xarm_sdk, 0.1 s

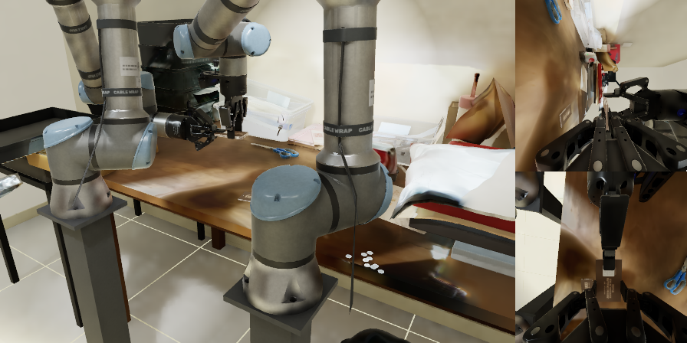R 361 64 158, 0 0 -100, 98 18 0, 49. L 353 109 152, 17 -98 -1, 0 -1 100, 7. Camera -543 -601 520, 77 50 -40, 54 -84 0
right.set_servo_cartesian([360.9, 63.8, 158.2, -180.0, 0.0, 100.3])
right.set_gripper_position(477)
left.set_servo_cartesian([353.2, 108.6, 152.2, 90.4, 0.2, 9.9])
left.set_gripper_position(72)

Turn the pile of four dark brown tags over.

right.set_gripper_position(757)
left.set_servo_cartesian([353.1, 108.6, 152.2, 90.2, -16.5, 10.0])
left.set_gripper_position(1)
